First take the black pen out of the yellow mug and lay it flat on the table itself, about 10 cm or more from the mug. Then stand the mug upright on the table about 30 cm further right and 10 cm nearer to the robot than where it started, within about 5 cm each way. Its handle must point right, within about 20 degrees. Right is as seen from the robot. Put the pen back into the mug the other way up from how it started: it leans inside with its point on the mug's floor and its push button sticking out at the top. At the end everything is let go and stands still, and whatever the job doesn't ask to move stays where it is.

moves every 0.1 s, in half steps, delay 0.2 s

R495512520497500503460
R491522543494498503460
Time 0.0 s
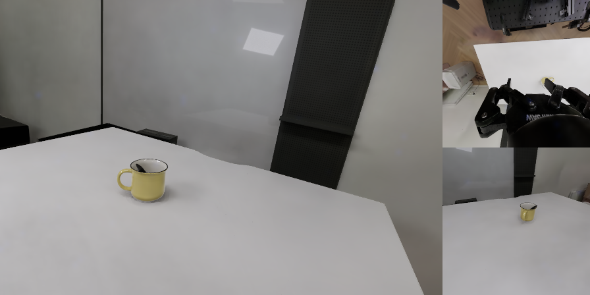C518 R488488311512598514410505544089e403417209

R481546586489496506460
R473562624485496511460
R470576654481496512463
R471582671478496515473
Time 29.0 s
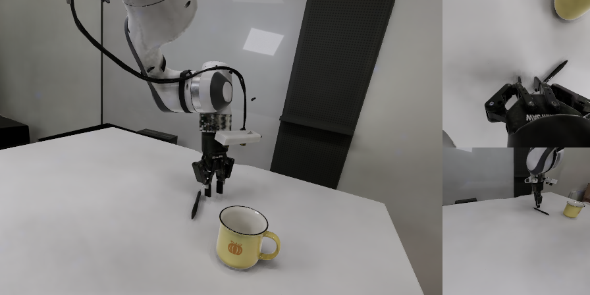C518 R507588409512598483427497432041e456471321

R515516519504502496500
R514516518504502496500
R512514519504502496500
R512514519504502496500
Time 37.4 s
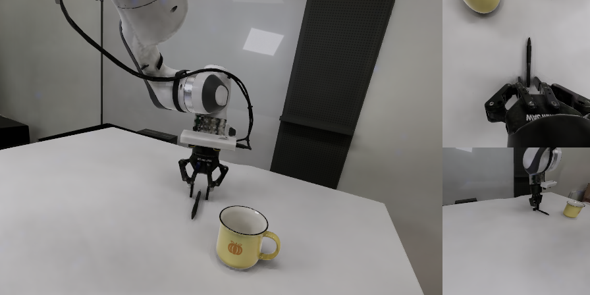C518 R497591407499598479400500504041e453472323

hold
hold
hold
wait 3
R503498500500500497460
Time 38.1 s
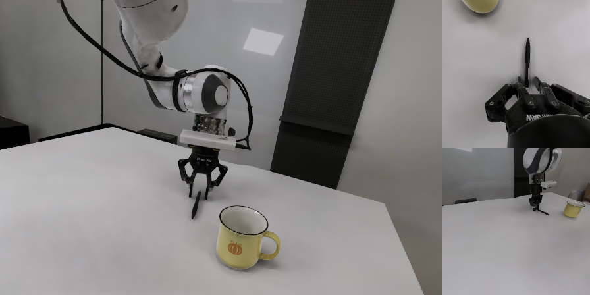C518 R496591407498598479400499504041e453471322

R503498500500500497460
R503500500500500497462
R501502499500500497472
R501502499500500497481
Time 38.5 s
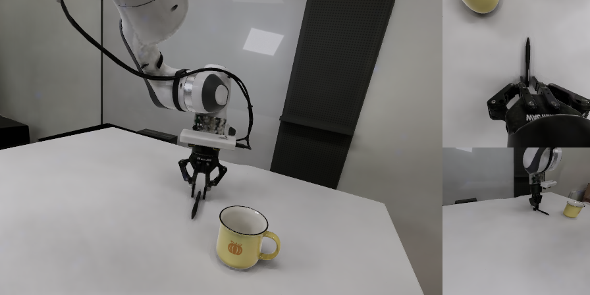C518 R496590407498598479400499504024e453471322

R501502499499498499490
R501502499499498499491
R501502499499498499491
R501480501
R501458501
R505414491508492500491
R509378478517486499491
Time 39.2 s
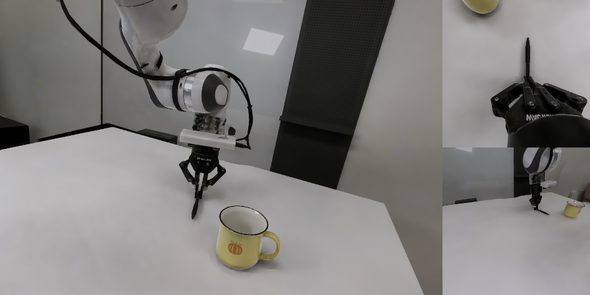C518 R496590407499598480400500504010e453469322

R515356454531472501491
R518348427541462505491
R515350403549456509491
R503362381549452515491
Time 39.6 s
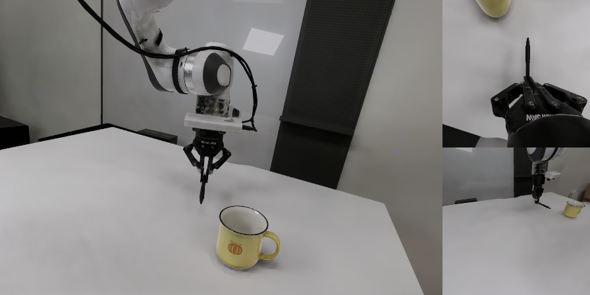C518 R500575409503600491400502497010e453456317

R494390359549450520491
R493408356551448522491
R505420370553450522491
R510438406542462514491
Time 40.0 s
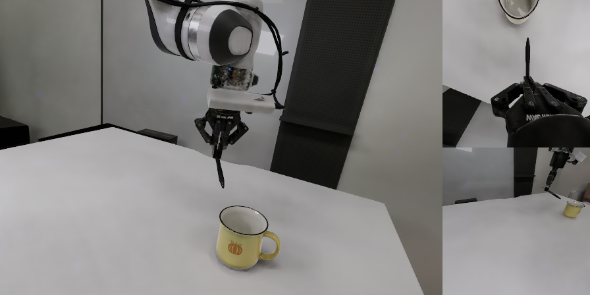C518 R504554398495598518403500474010e457432298

R520444416543464515491
R512460451534472510491
R516464447539468517491
R521462435544462524491
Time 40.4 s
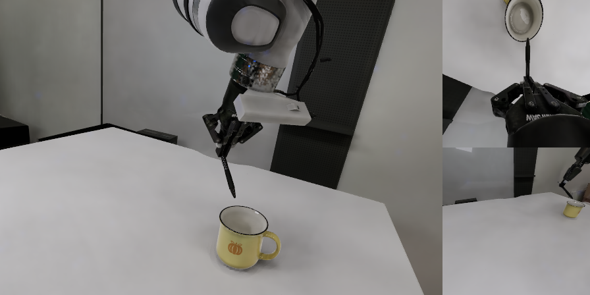C518 R507547381481592535410498456010e461421280

R524460438542464525491
R532460448539470522491
R523464481530480514491
R512468511522488509491
